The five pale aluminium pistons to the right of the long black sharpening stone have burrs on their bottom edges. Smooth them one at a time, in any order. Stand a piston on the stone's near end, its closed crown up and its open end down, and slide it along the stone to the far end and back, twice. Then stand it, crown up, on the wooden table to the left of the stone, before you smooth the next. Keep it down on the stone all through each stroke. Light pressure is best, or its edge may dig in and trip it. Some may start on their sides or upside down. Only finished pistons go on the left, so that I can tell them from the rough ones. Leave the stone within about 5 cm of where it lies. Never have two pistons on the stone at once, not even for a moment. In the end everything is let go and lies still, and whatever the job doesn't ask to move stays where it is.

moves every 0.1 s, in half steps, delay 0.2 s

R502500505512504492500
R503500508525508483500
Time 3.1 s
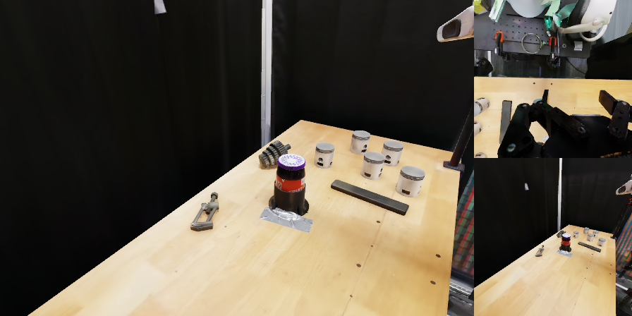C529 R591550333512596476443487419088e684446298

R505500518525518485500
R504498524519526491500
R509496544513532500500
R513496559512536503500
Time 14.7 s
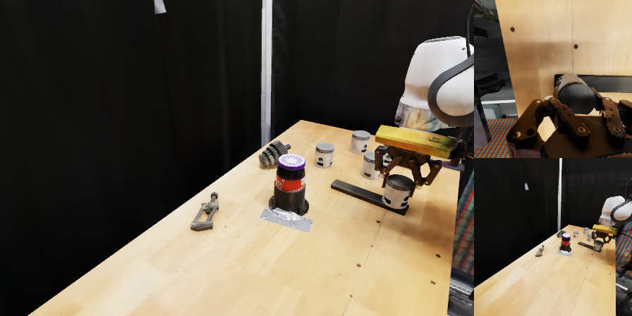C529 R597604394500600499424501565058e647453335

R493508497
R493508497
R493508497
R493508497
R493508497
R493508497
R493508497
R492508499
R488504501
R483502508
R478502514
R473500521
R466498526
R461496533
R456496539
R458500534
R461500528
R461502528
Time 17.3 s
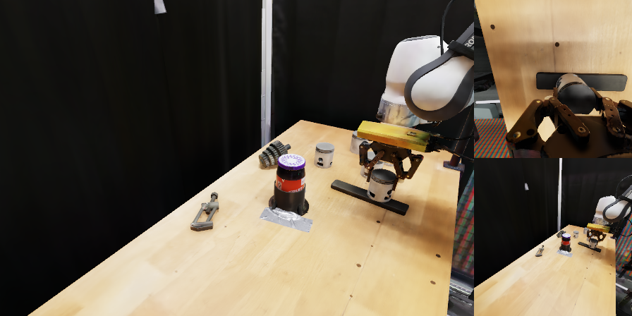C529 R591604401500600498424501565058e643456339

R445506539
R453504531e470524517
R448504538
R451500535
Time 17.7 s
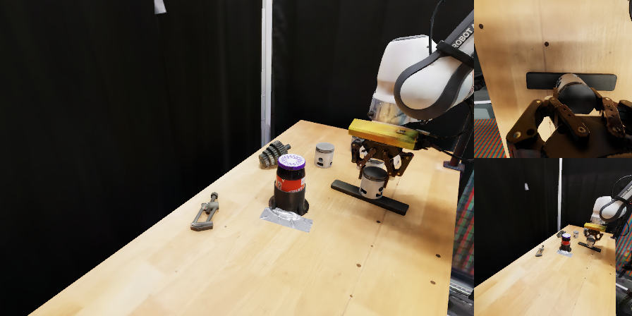C529 R586604405499600499424500565058e641458341

R453504531
R454502529
R457504527
R457508527
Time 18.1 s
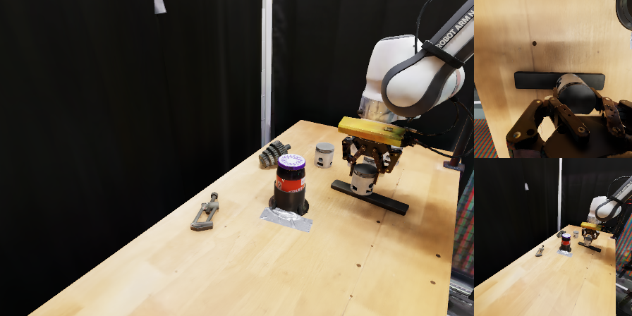C529 R582604409499600500424500565058e639460343

R458512525e470526517
R451512530
R449512534
R449512534
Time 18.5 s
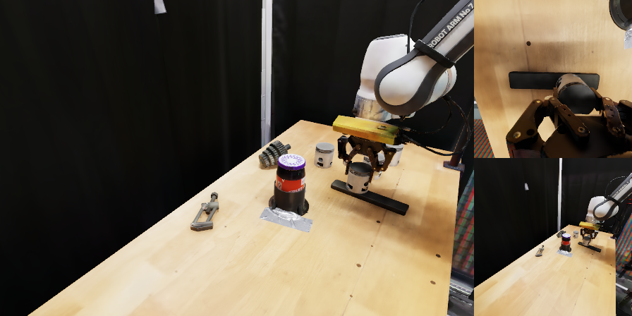C529 R579604411500600499424500565058e637462344

R449510534
R453508531
R454510529e471528515
R468510516
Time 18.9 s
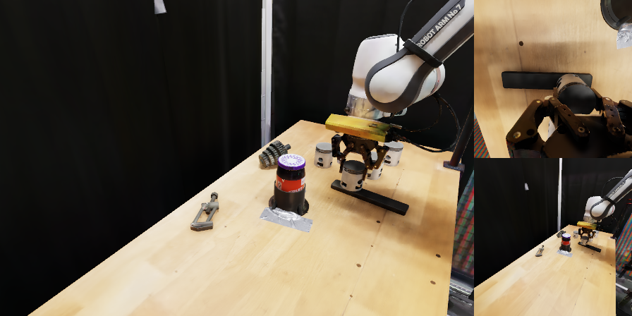C529 R577604413500600498424501565058e636464346

R487510499502504496490
R511510476500504496490
R527510460498504495490
R537508449499504493490
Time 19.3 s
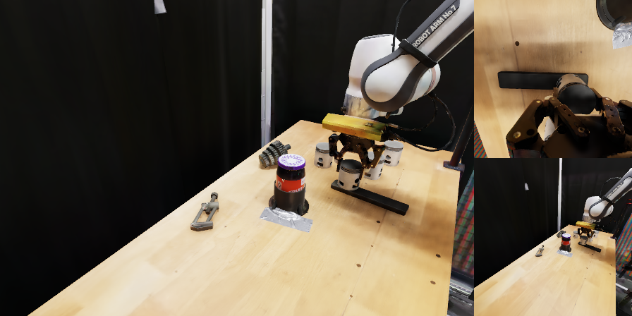C529 R575604414500600498424501565058e635464346

R545508439497504492490
R553506432494504489490
R561506424491504487490
R564504422491504487490
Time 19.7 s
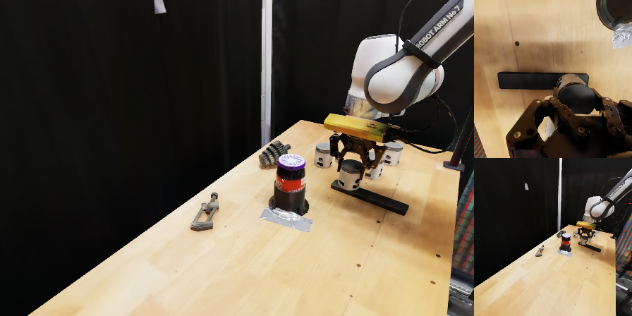C529 R576604413499600500424499565058e636463346

R569508421492504488490
R569504421492504488490
R571508420492504488490
R572504423494502489490
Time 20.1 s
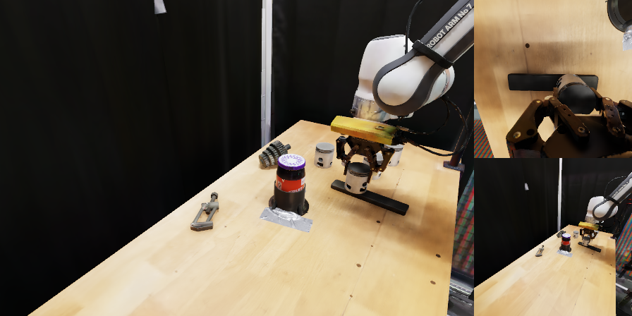C529 R580604409500600499424500565058e638461344

R574508424494502489490
R575506427494502489490
R575508427494502489490
R577506427494502489490
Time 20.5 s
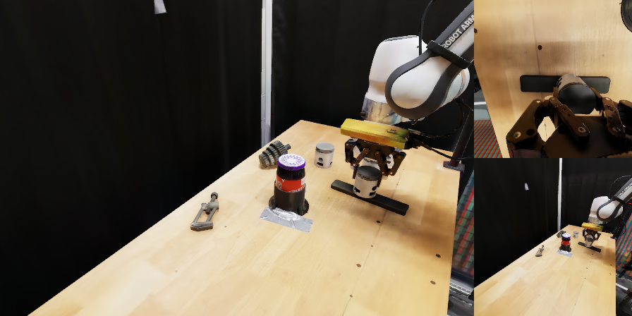C529 R584604405500600499424501565058e640459341

R576502429494502489490
R578506430494502489490
R578510430493502490490
R578502430493502490490e532472464
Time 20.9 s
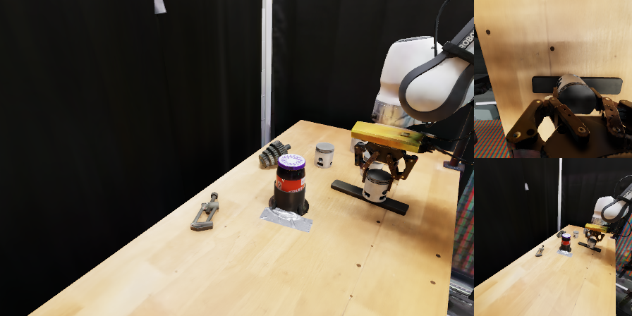C529 R588604400500600498424501565058e642457339

R586502423493502490490
R581506429493502490490
R568504437493500490490
R559498443493500490490
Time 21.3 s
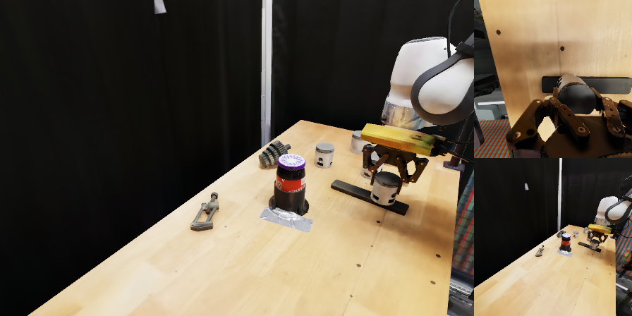C529 R592604397500600498425501566058e644455337

R561500442493500490490e527480470
R565502440493500490490
R561498442495500491490
R555502446495500491490
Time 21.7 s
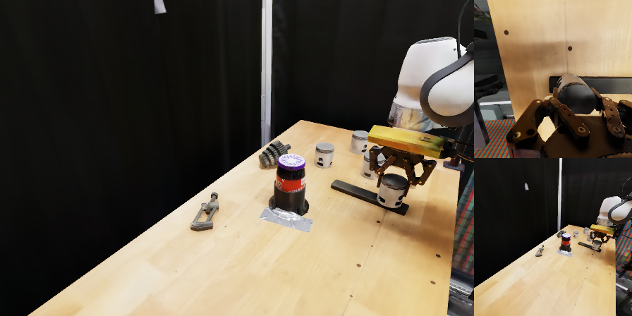C529 R595604394501600498425502566058e646454336

R548502454495500491490
R542504462495500491490
R537508466495500491490
R535506467495500491490
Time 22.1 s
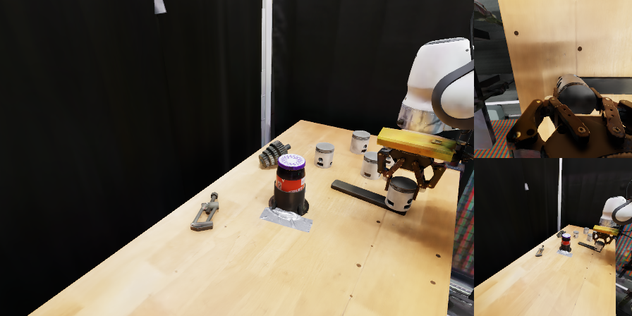C529 R598604391501600498425502566058e648453334

R500500500500500500490
hold
hold
hold
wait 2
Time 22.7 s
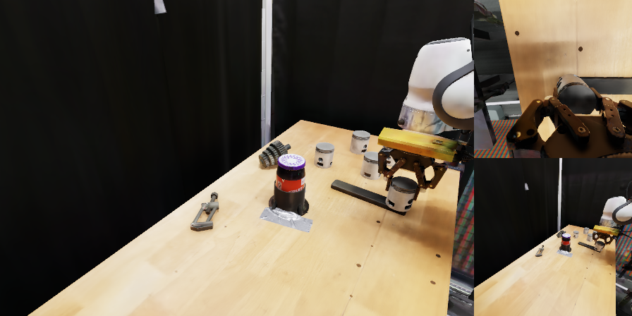C529 R598604391501600498425502566058e648452334

hold
hold
hold
hold
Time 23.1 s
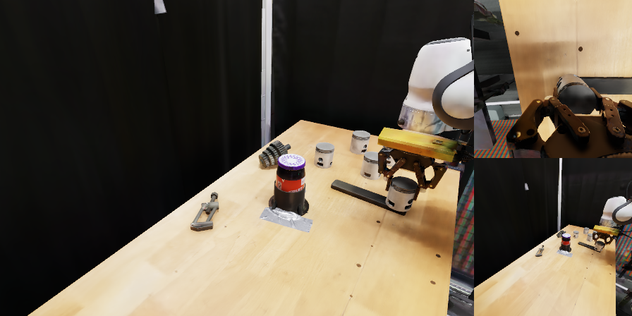C529 R598604391501600498425502566058e648452334

hold
R498504504
R497512507503500499490
R492514514
R486516520
R479516526
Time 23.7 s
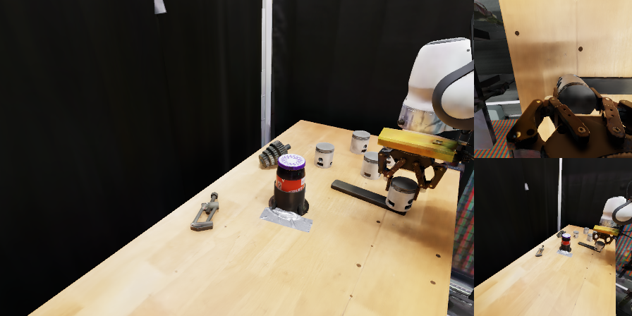C529 R598604391501600498425502566058e648452334

R473514534
R468514541
R461510546504500502490
R454508552
R449508558505500502490
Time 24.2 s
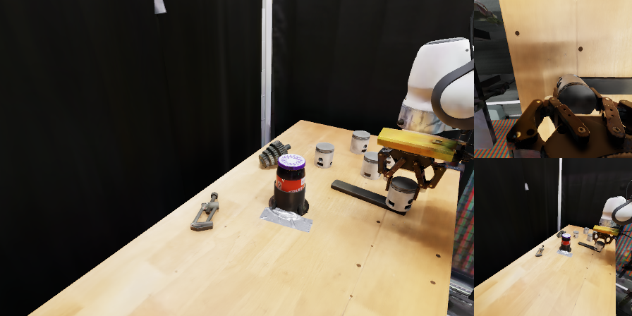C529 R598604391501600497425503566058e647453334

R453512549
R446510555e464526532
R440510560
R444514556
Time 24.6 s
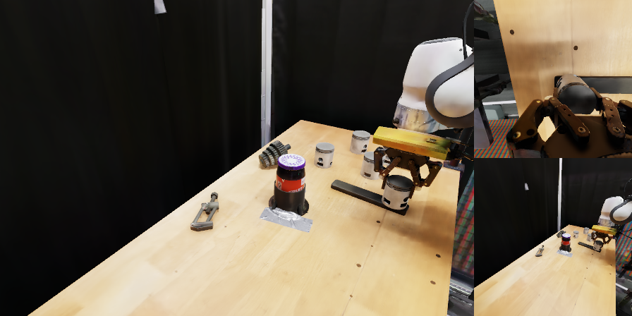C529 R596604394501600498425502566058e646453335

R500500500500500500490
hold
R504500495
R504500495
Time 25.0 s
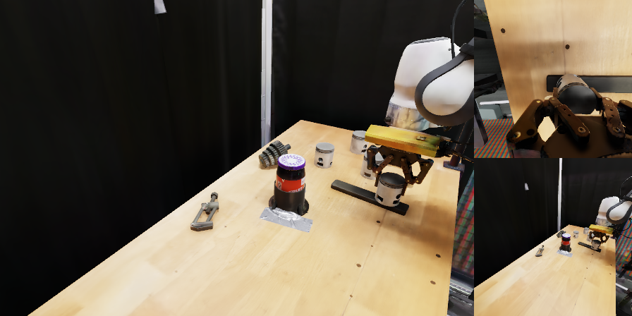C529 R594605396501600498425502566058e644455336

R500504496
R495510498
R488510501
R483510508502500501490
R478510514
R471510520
R466510526
R459508532
R452506538
R447506544
R451506539
R452510538
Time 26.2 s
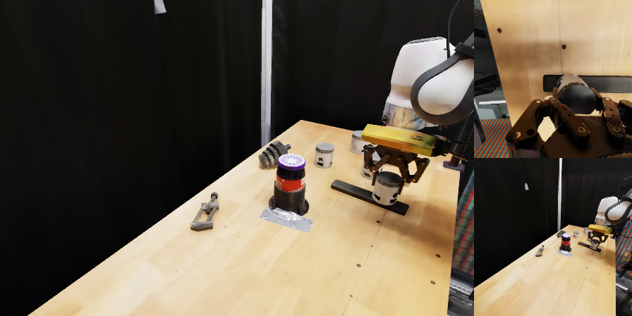C529 R592605398501600498425502566058e643455337

R453506536
R453506536
R453508536
R454510534
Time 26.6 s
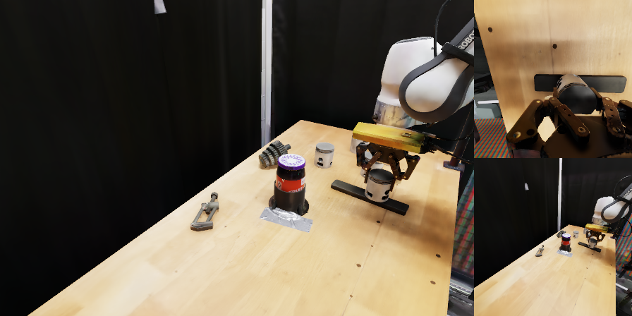C529 R589605401501600498424502566058e641457339

R454508534
R454512534
R451514535
R451514535
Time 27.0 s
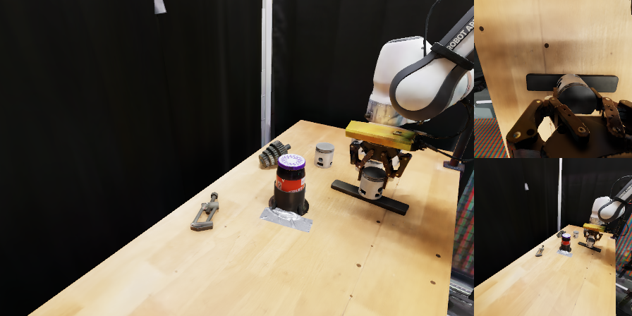C529 R585605404502600498424502565058e639459340

R448518536
R445512539e470530523
R438512544
R440512545
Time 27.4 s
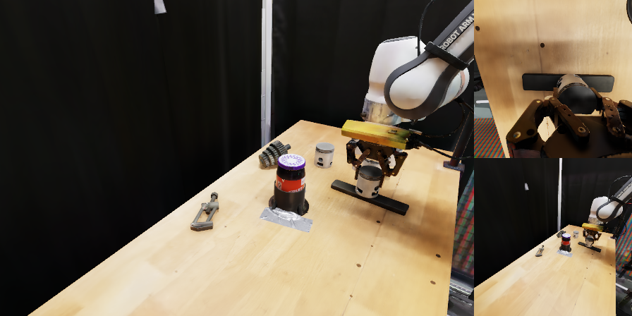C529 R584605406502600498424503565058e638460341

R443512542
R448514536
R455516530
R457516527
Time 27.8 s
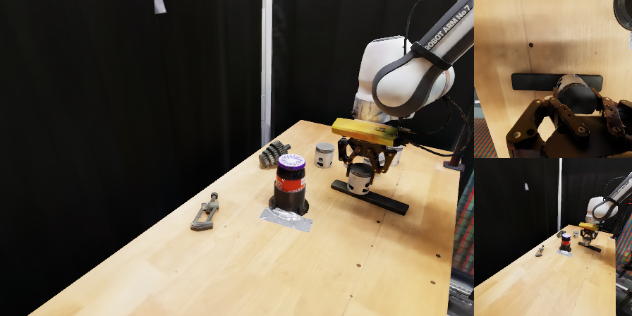C529 R580605410502600498424503565058e636462343

R455516530505502504490
R453510531505502504490
R453512531505502504490
R454512528
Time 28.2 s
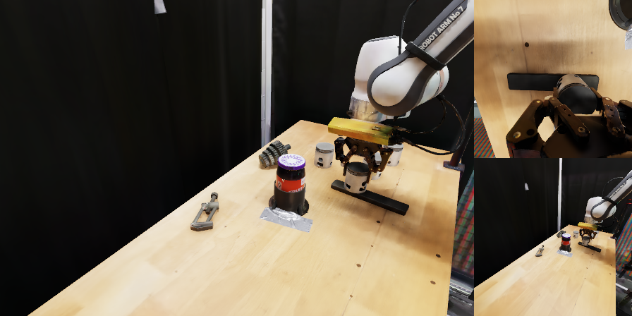C529 R578605411502600498424503565058e635463344

R460512526
R464510521
R466512517
R468508516
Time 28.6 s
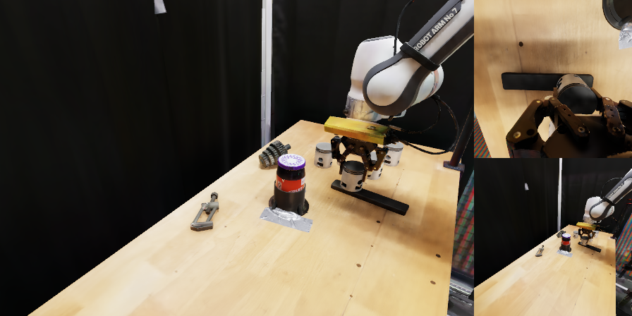C529 R576605413501600499424502565058e634464345

R500500500500500500490
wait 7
R492504499
R484508497500504500490
R477508503
R470508508
R467508509
R463508514
R459508518501504503490
R456506519
R459506518
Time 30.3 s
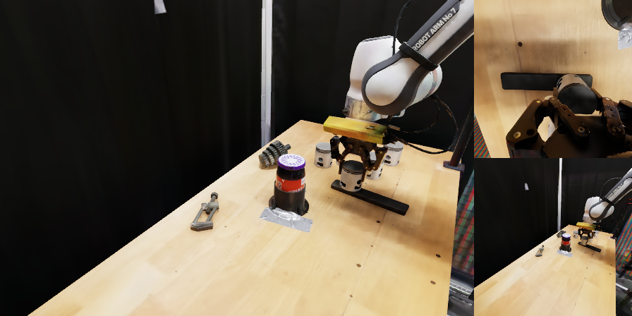C529 R576605413502600499424502565058e633464345

R461510517
R464510517
R467510514
R468510512
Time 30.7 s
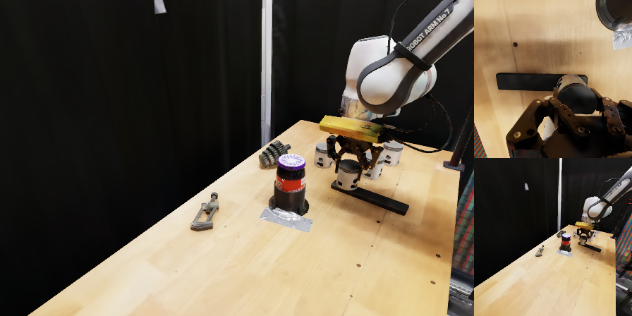C529 R574605414501600499424502565058e633465345

R468510512
R500500500500500500490
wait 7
R506504487500502500490
R511508476498504499490
R524508462
R538508451497504497490
R548506443495504496490
R557506434494504493490
R566506427493504492490
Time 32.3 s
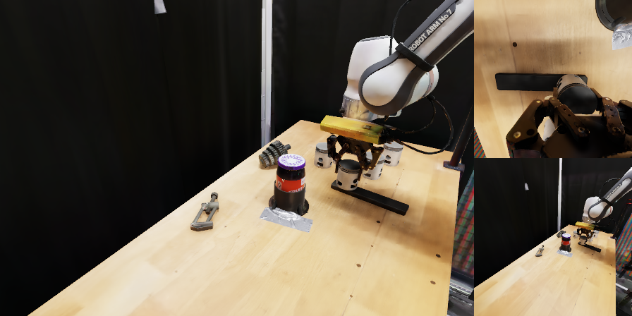C529 R574605414500600500424500565058e633465345

R573502421491504491490e534464469
R582506412491504491490
R584504413491504491490
R581506418491504491490
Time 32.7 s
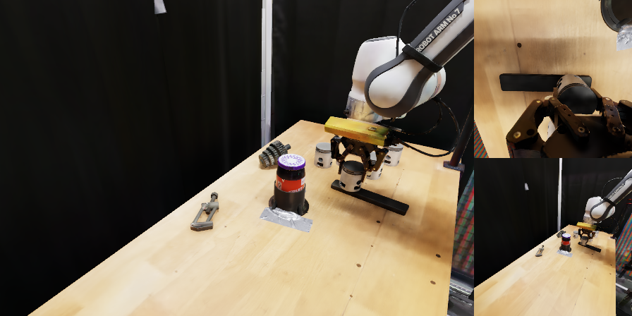C529 R577605412500600501424500565058e634463343

R577502423491504491490
R576506425493504492490e535470472
R583506419493504492490
R584504417491504491490
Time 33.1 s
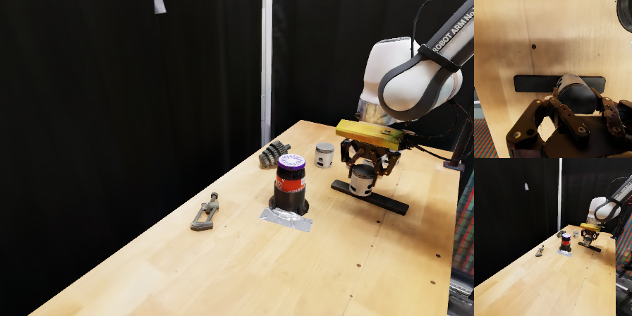C529 R582605406500600500424500565058e637460341

R580500422493502492490
R587504416493502492490e544466467
R595506407491502491490
R593502413491502491490e549464465
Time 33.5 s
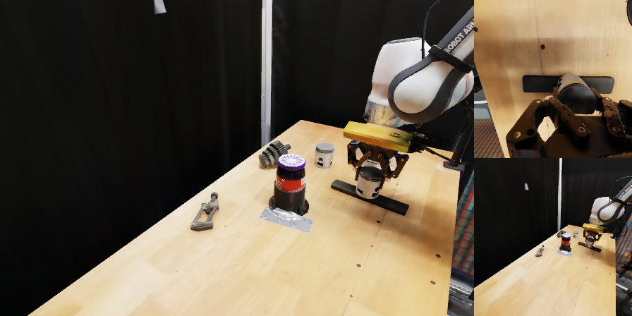C529 R585605403500600500424500565058e639459339

R594502409491502491490
R587506416491502491490
R574508430493502492490
R561510442493502492490
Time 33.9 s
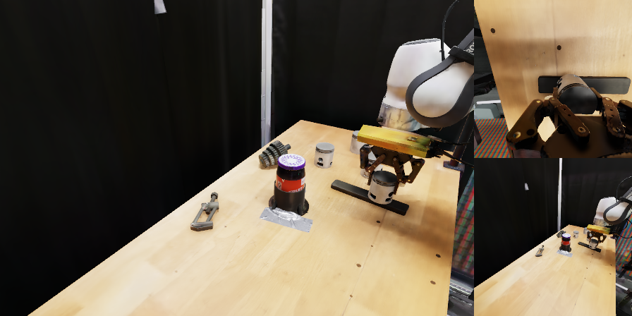C529 R591605398501600500425501566058e642456337

R559514448493500492490
R556516449493500492490
R555514452493500492490
R556512451493500492490
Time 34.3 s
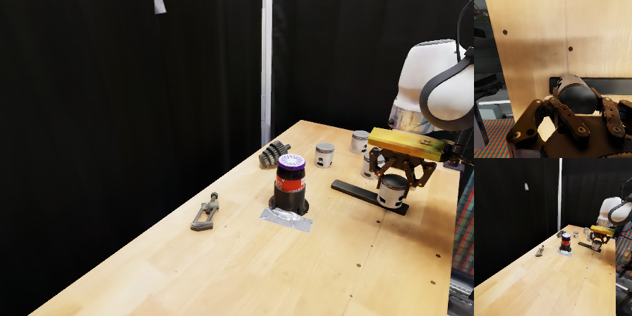C529 R595605394501600500425501566058e644454335

R559510448493500492490
R557510451491500491490
R555514452491500491490
R550514457491500491490
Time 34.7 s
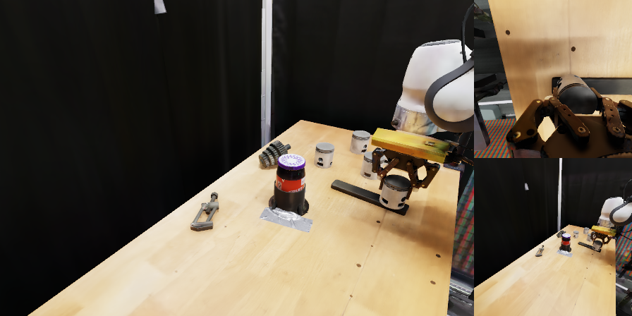C529 R596605393500600500425500566058e645454334

R547512460491500491490
R500500500500500500490
hold
hold
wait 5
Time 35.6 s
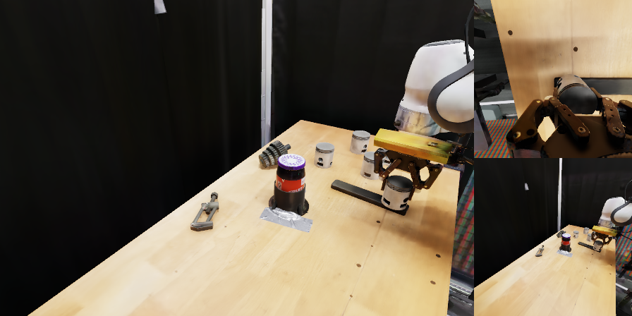C529 R596605392500600500425500566058e645453334

hold
R494490495
R488480488
R469466471
R453452454
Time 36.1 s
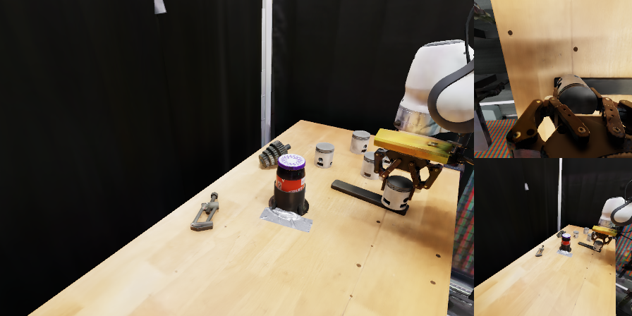C529 R596605392500600500425500566058e645453333

R434452437
R428456427
R434462433
R436470433
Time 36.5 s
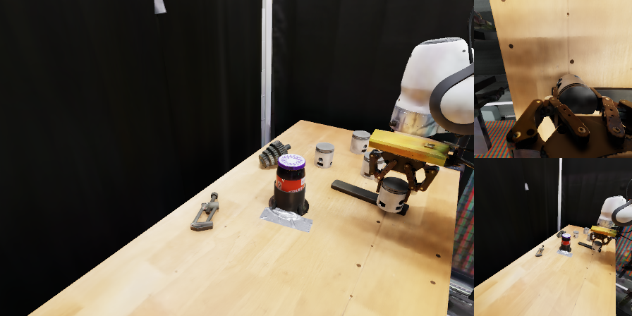C529 R590603387499600501424499565058e645453332

R437474436
R433476434
R451478453
R448480454
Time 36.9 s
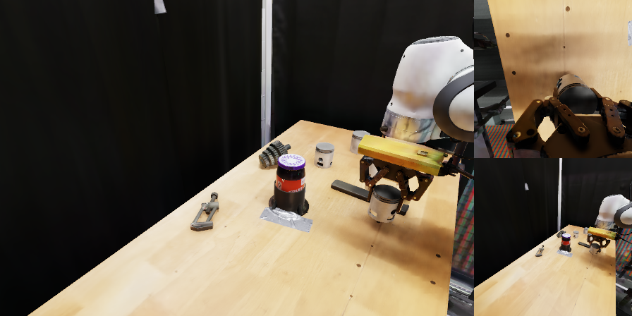C529 R580602377499600500424499565058e644452328

R445482453498504495490
R435484444498504495490
R447486458
R442490454
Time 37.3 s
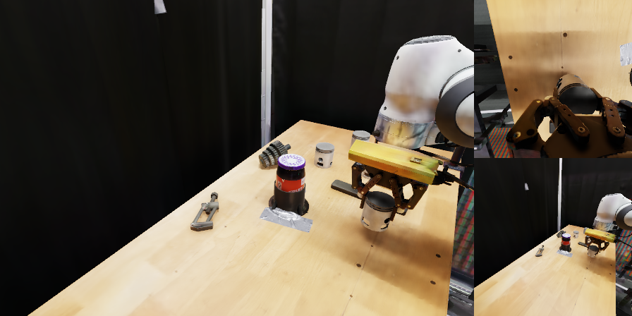C529 R571600368499600500424499565058e642452326

R440492453
R431492444
R445492457
R442492454
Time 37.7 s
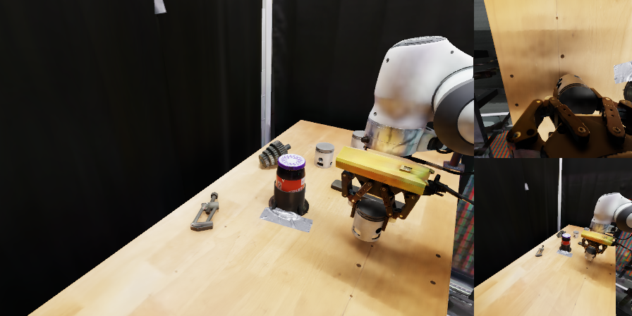C529 R563600360499600499424499565058e639453325

R440490453
R432490447
R424494439
R424500439
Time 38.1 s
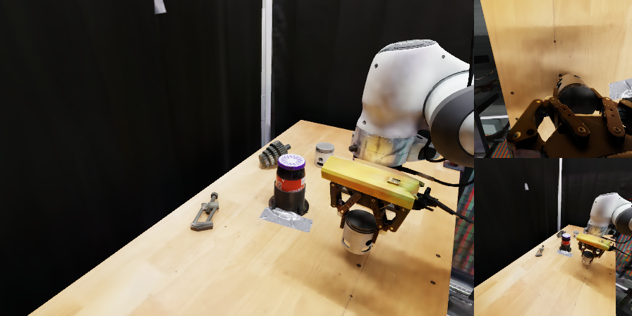C529 R556600353499600499424499565058e636455323

R437502451
R449514463502502495490
R459520475502502495490
R466522482502504495490
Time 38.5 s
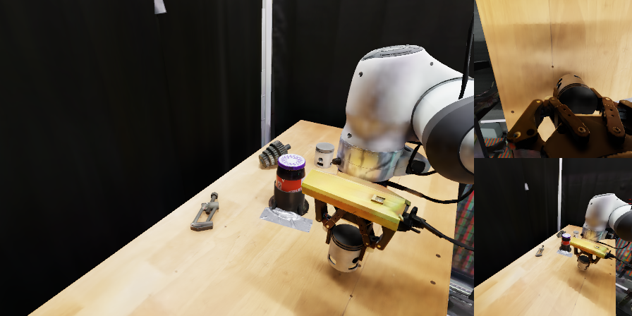C529 R546601344498600499424500565058e631457322

R475514488
R478512495
R481512498
R485510500
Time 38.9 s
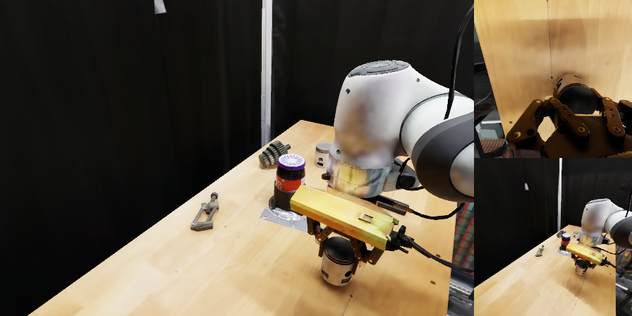C529 R543606341500600499424501565058e626460322

R485510500
R485510500
R485504500
R487502500
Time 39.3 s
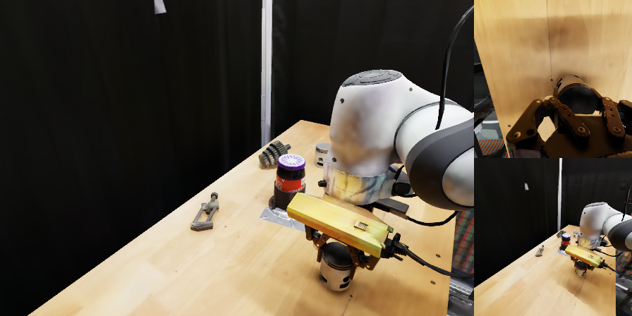C529 R543608340501600498424502565058e624462322

R487502500
R488504501
R488508501
R488508501
R488508501
R488508501
R488508501
R490508502
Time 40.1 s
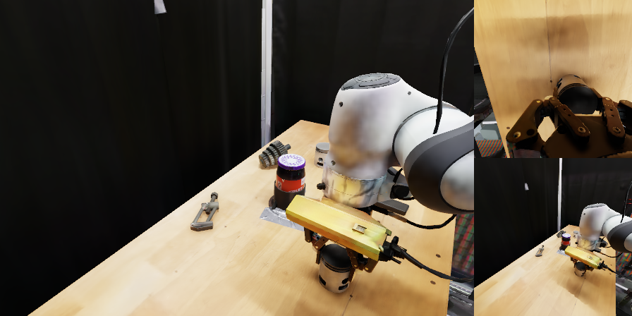C529 R542609340501600499424501565058e623462323

R493508501
R493508501
R495508502
R495508502
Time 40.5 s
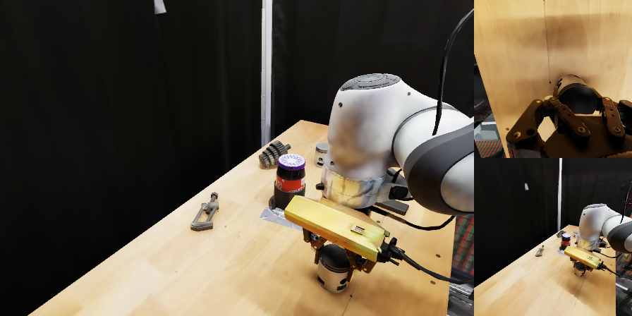C529 R541609340500600499425501566058e623463322

R495508502
R497508501
R497508501
R499508502
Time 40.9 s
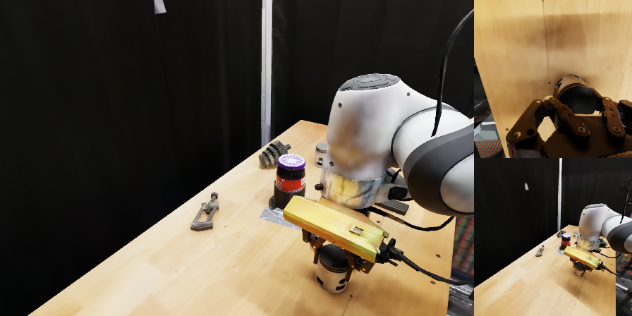C529 R541609340500600499425501566058e623463322

R499508502500500500521
R499508502500500500521
R499508502500500500521
R499506502500500500514
hold
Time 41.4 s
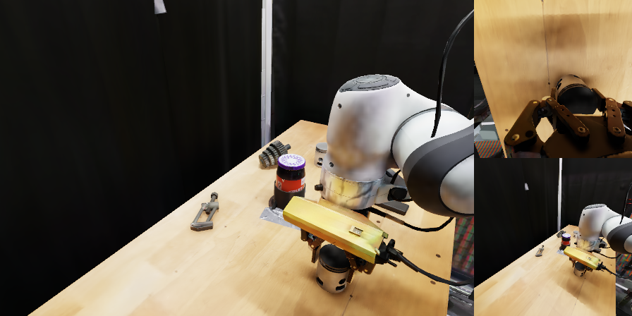C529 R541610340500600500425501566070e623463322

R499492502
R499488502
R502490501
R504492500
